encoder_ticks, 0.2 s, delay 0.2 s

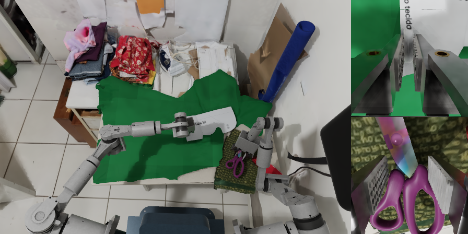R joints -65 97 113 -117 9 143 28, 380 -308 54, -7 4 -100, -43 -90 0, 39. L joints 4 102 -25 -60 -64 85 -98, 484 -38 77, 21 -10 -97, 24 -96 15, 8. Camera -44 -7 1256, 47 2 -88, 3 -100 -1
1313,3146,3330,721,2153,3681,2365,39,2088,3214,1759,1361,1317,3010,929,8

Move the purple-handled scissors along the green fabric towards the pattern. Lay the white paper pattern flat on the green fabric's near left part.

1313,3146,3330,721,2153,3681,2365,0,2242,3217,1636,1185,1403,3201,725,0
